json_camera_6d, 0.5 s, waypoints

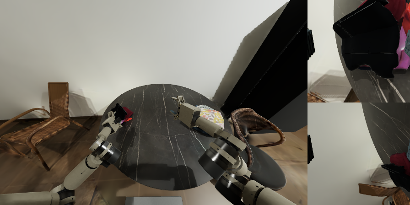R 109 12 517, -36 -31 88, -6 95 31, 75. L -279 111 667, -12 -21 97, 44 87 24, 74. Base. Camera 650, 0 -79 -62
{"right": {"position": [0.109, 0.012, 0.517], "rotation": [0.933, -0.060, 0.355, -0.056, 0.950, 0.307], "gripper": 0.075}, "left": {"position": [-0.279, 0.111, 0.667], "rotation": [0.892, -0.453, 0.013, 0.437, 0.867, 0.241], "gripper": 0.074}, "base": [0.000, 0.000, 0.000]}

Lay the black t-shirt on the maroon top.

{"right": {"position": [0.109, 0.012, 0.517], "rotation": [0.933, -0.060, 0.356, -0.056, 0.950, 0.307], "gripper": 0.075}, "left": {"position": [-0.299, 0.117, 0.710], "rotation": [0.998, -0.024, 0.056, 0.019, 0.997, 0.080], "gripper": 0.076}, "base": [0.000, 0.000, 0.001]}
